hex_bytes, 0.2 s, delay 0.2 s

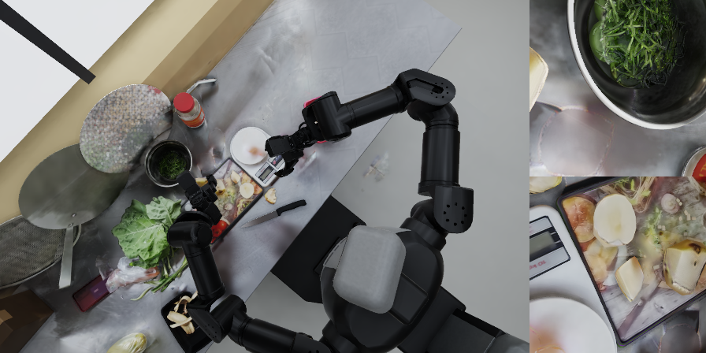R 18 1066 189, -49 85 -19, -36 0 93, 88. L -254 1106 119, -30 83 47, 83 -2 56, 64. Camera 1191, 0 99 13, 100 0 0

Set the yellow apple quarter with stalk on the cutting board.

8008008008008008000A470A73679479D7F48AD60D
